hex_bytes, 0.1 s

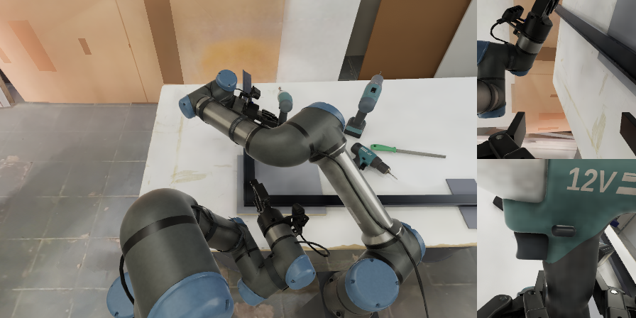R 163 868 768, 93 30 -22, -5 -48 -88, 44. L 39 809 439, -32 27 91, 12 96 -24, 88. Camera 997, -1 82 57, 100 2 0

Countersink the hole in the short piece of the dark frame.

86A72E7FB8A981F8D1F20800800800800800800005
